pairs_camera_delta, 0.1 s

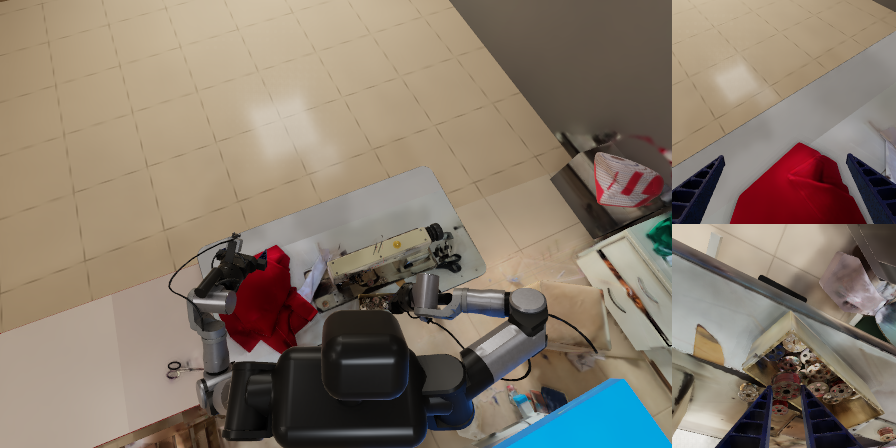R 209 277 1263, -13 27 95, -64 71 -29, 25. L -296 82 1197, 20 -51 84, 97 21 -10, 103. Camera 1340, -1 -39 -92

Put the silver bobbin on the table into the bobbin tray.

R: position x=-1 y=+9 z=+16 rotation rx=-0.3 ry=+0.0 rz=+0.0 grip=-11
